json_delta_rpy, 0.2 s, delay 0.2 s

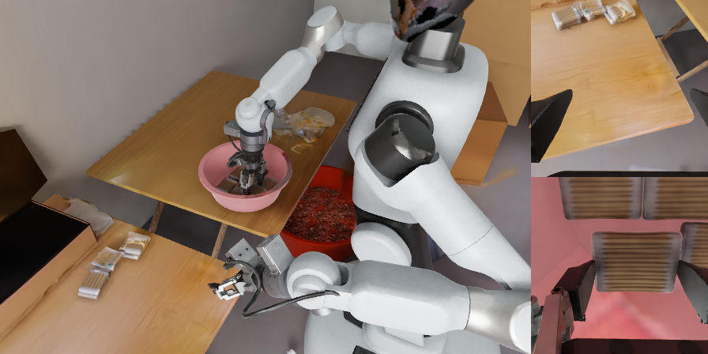R 422 -63 46, 0 0 -100, -11 -99 0, 68. L 293 341 182, 79 -20 -58, -24 -97 0, 98. Camera -51 834 970, 33 -69 -65, -90 -43 0

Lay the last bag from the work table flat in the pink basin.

{"right": {"position": {"x": 1.4, "y": -1.9, "z": -11.0}, "rotation": {"roll": -0.2, "pitch": -0.2, "yaw": 0.2}, "grip": 0.57}}
